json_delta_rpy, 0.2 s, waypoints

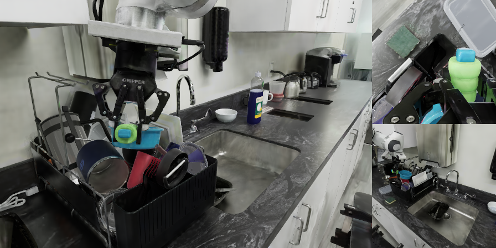R 570 291 264, -9 33 -94, 79 60 14, 36. Camera 247 567 435, 54 -77 -34, -82 -57 -1

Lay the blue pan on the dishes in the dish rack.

{"arm": {"position": {"x": -0.3, "y": -0.3, "z": -0.3}, "rotation": {"roll": 0.0, "pitch": 0.2, "yaw": 0.0}, "grip": 0.08}}
